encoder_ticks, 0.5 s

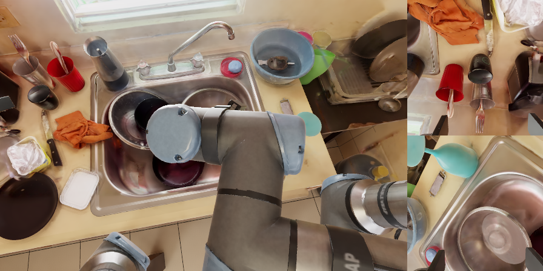R joints -23 -78 -117 -90 63 210, 359 -110 359, 32 -40 -86, -57 65 -51, 88. L joints -48 -74 -131 -30 68 -155, 498 447 404, 64 8 -76, -17 99 -4, 88. Camera 146 -5 895, 36 -7 -93, -18 -98 0
1788,1158,715,1022,2770,4433,88,1506,1211,559,1701,2818,280,88

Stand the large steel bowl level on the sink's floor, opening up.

1789,1161,717,1019,2771,4434,88,1506,1211,559,1701,2818,280,88
